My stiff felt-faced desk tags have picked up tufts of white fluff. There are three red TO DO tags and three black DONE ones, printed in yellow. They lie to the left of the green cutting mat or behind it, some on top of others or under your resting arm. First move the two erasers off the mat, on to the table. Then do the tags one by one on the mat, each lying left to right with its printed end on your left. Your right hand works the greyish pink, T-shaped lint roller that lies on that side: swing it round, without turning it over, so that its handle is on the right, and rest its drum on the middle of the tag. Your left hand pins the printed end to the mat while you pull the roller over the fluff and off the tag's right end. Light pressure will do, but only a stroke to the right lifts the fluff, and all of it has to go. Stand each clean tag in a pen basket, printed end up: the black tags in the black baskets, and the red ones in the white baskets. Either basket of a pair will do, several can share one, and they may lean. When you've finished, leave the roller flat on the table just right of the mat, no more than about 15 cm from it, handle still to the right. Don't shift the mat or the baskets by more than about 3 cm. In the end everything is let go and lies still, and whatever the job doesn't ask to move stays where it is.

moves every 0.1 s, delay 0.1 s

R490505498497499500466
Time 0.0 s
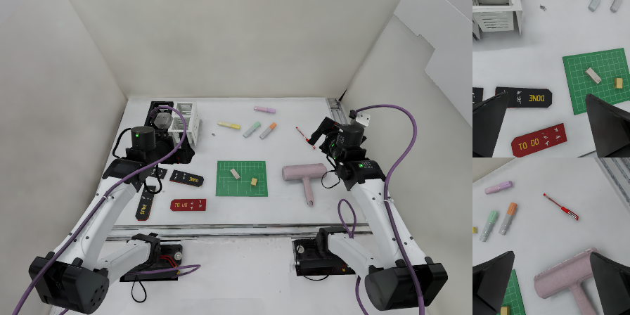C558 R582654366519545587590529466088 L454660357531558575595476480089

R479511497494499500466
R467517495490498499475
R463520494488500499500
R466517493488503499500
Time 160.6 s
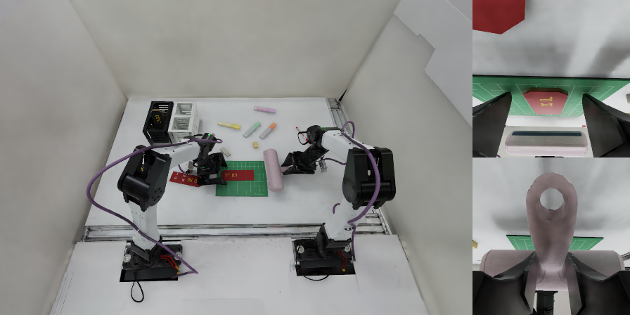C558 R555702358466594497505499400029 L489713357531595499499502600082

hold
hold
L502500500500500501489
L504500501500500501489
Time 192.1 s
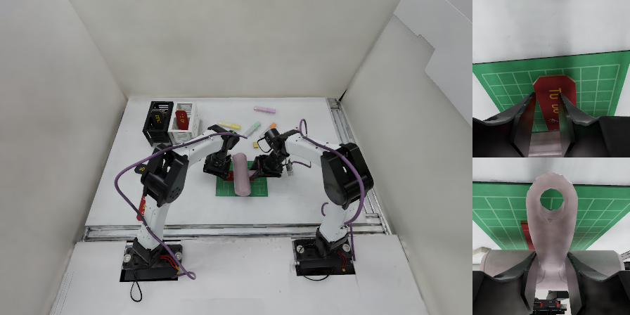C558 R521704355467594493506495400029 L489709355488599495515507599025

R486502511504501501490 L488495508506498505500
R487502511504501501490 L487495508506498505500
R489500511504501501490 L487494508506498505500
R491498511504501501490 L487494507506498505500
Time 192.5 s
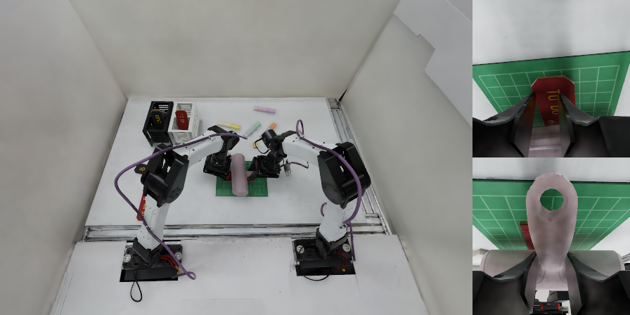C558 R519706355468594493505495400029 L489710355489599495515507599025

R492497510504501501490 L487493508506498505500
R492497510504501501490 L487492508506498505500
R492497510504500501490 L487492508506498505500
R493497509504500501490 L488491507505498505500
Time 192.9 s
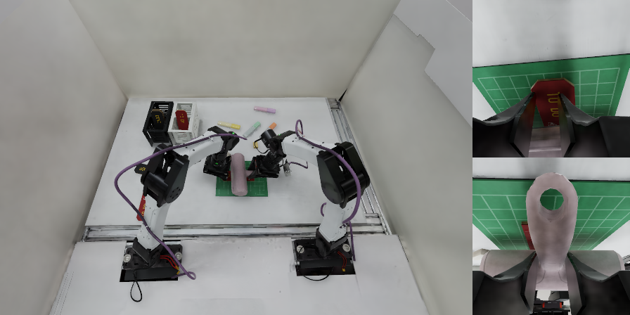C558 R518706355467594494505496400029 L489710355488599496515506599025

R496498506 L490492506505498504500
R499500503 L493492505503499502500
L495495502
L497498501
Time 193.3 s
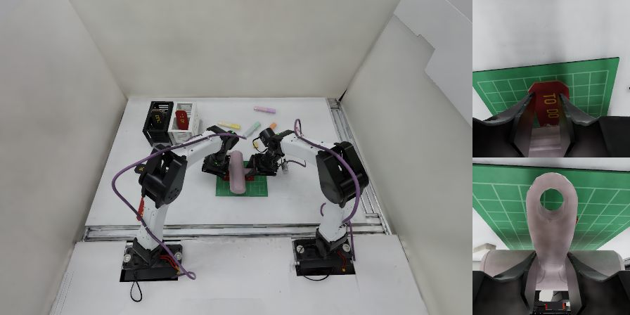C558 R517705358466594497505499400029 L487709357485599500514502599025

L498500499
L499501498
L500501498
L500501498
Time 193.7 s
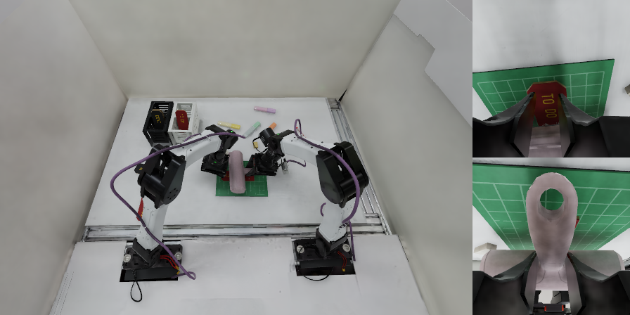C558 R517705358466594498505499400029 L486708357484599501513501599025

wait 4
L502501500
L502501500
L501503500
L501506500
L500509500
L500512500
L499517499
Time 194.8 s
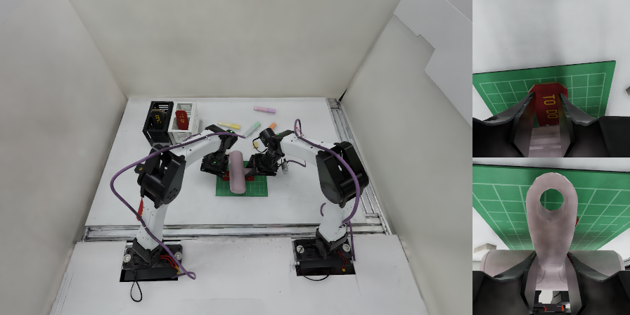C558 R517705358467594497505499400029 L485708357484599500513502599025

L498520500
R500504500 L499521501
R500508500 L500519503
R500512500 L500519503
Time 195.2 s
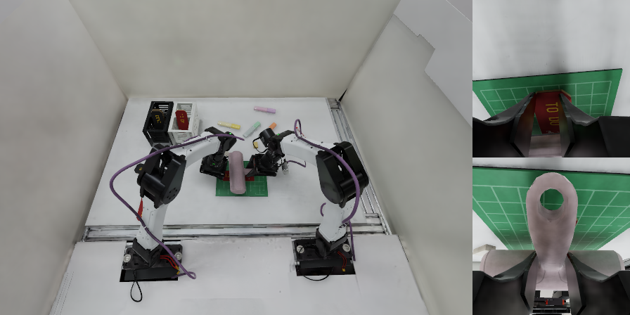C558 R517705357467594497505499400029 L484710356484599499513503599025

R499514501 L500518503
R500515502500500499490 L500518503
R500515503500500497490 L500518502
R502513503501500495490 L500518502
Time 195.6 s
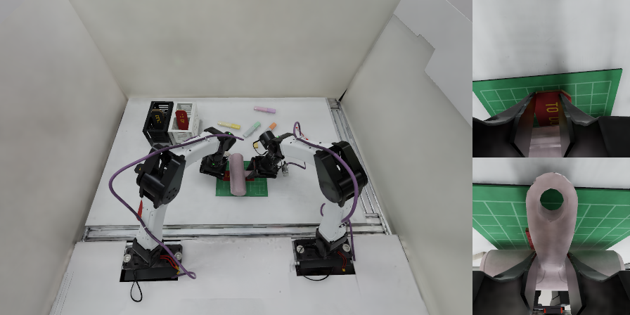C558 R518709356467594496505498400029 L484711356485599499514503599025

R503515503501500493490 L500518502
R505516503501500492490 L500518502
R506517503501500491490 L500518502
R509519503501500490490 L500518502
R513520503501500489490 L500518502
R517520503501500490490 L500518502
R521520503501500489490 L500518502
R524520503501500489490 L500518502
R527520502500501489490 L499518501
R530520501500501489490 L499518501
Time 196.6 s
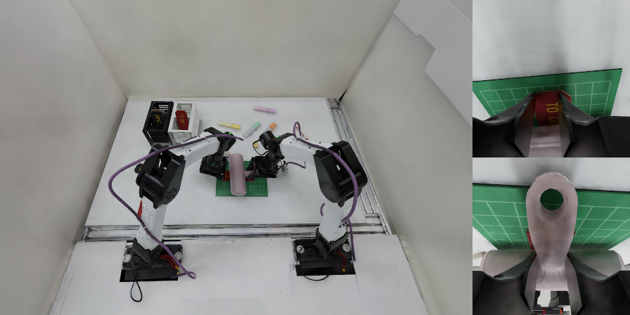C558 R518709357467594497506499400029 L484711356485599500514502599025

R534520501500502489490 L499518501
R536520501500502489490 L499518501
R539519501500502487490 L499518501
R542519501500502486490 L499518501
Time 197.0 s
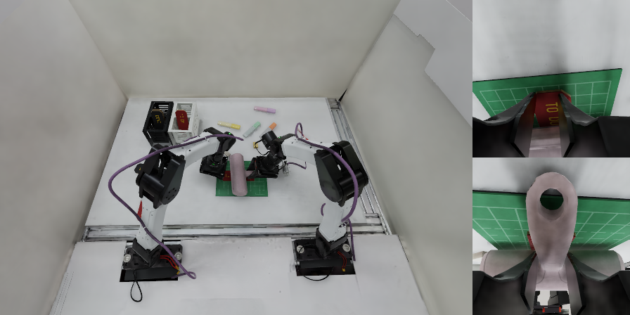C558 R518709357464593497507499400029 L484711356485599500514502599024

R546519501500502485490 L499518501
R547519500500502484490 L499518501
R547518499500502484490 L499518501
R546518498500502483490 L499518501
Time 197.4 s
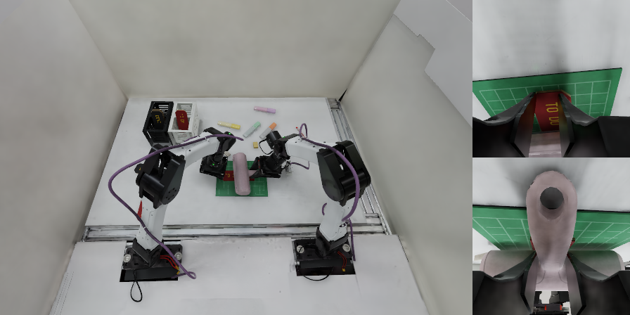C558 R522709358463593497507499400029 L485711356486599500514502599024

R546518498500502483490 L498518501
R546518497500501483490 L498518501
R547518497500501484490 L498518501
R547518496499501484490 L498518501
